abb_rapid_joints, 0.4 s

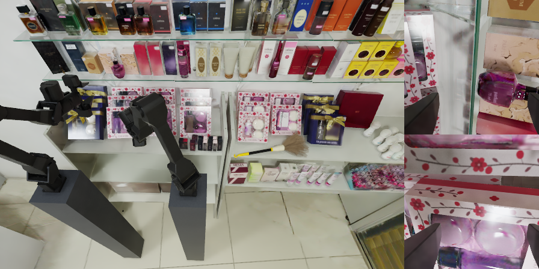R joints 47 116 42 35 21 116, 343 18 132, 75 28 -59, -61 -5 -79, 59. L joints -4 77 26 36 7 -94, 390 210 303, 95 -19 -25, 27 5 96, 60. Camera -341 -323 906, 63 2 -78, 3 -100 0
T_ROB_R: MoveAbsJ [46.9,116.0,41.7,34.7,20.9,116.2], vmax, fine, tool0;
T_ROB_R: g_MoveTo 59.2;
T_ROB_L: MoveAbsJ [-4.2,76.5,26.0,35.9,6.8,-94.1], vmax, fine, tool0;
T_ROB_L: g_MoveTo 60.3;

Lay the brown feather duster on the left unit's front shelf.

T_ROB_R: MoveAbsJ [44.4,114.0,42.5,30.4,19.9,114.3], vmax, fine, tool0;
T_ROB_R: g_MoveTo 60.0;
T_ROB_L: MoveAbsJ [-4.2,76.6,26.0,35.9,6.8,-94.2], vmax, fine, tool0;
T_ROB_L: g_MoveTo 60.7;
